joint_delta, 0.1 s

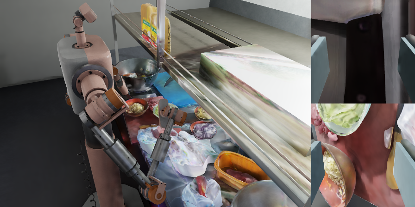R joints 121 -64 -113 -115 68 84 65, 349 -118 178, 23 72 -66, -20 -63 -75, 40. L joints 99 103 91 128 -165 94 16, 287 352 50, 41 6 -91, -10 -99 -12, 40. Camera -67 -1056 962, 31 77 -56, 93 -37 0

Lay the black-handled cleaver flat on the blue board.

R500500500500500500500499 L500496501497496499499501
